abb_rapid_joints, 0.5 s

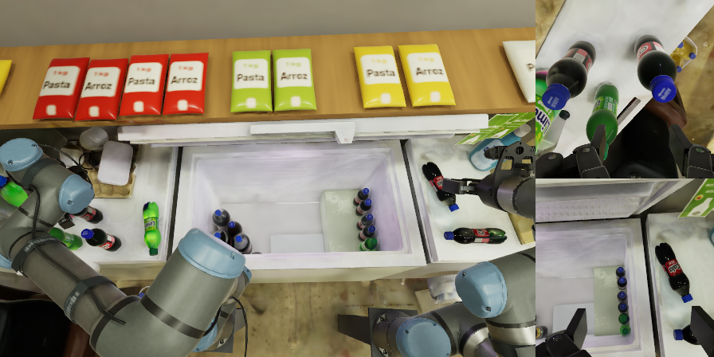R joints -72 -53 -113 -75 81 14, 373 -363 928, 50 0 -87, 2 -100 2, 87. L joints -28 -87 -104 -72 106 113, 277 713 787, -19 23 -95, -77 -63 0, 56. Camera 66 84 1634, 39 5 -92, 5 -100 -3
T_ROB_R: MoveAbsJ [-71.7,-52.8,-112.9,-75.5,81.2,13.8], vmax, fine, tool0;
T_ROB_R: g_MoveTo 87.1;
T_ROB_L: MoveAbsJ [-27.6,-86.5,-104.2,-72.2,105.9,113.3], vmax, fine, tool0;
T_ROB_L: g_MoveTo 56.0;

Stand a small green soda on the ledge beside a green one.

T_ROB_L: MoveAbsJ [-23.7,-93.7,-112.3,-41.4,112.9,136.0], vmax, fine, tool0;
T_ROB_L: g_MoveTo 55.6;
